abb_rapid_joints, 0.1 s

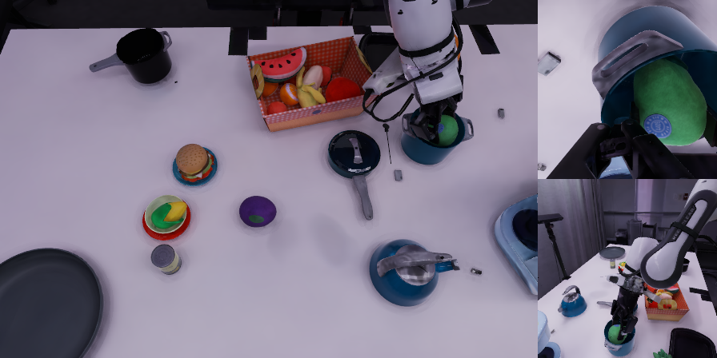R joints -15 45 32 -112 17 167 -55, 634 230 79, 17 45 -88, -73 66 20, 56. Camera 1074 -137 721, -45 0 -89, 1 100 0
MoveAbsJ [-14.5,45.2,31.9,-112.1,16.5,166.6,-54.6], vmax, fine, tool0;
g_MoveTo 55.7;

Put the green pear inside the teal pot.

MoveAbsJ [-14.2,45.4,31.6,-111.8,16.5,166.7,-54.6], vmax, fine, tool0;
g_MoveTo 16.0;
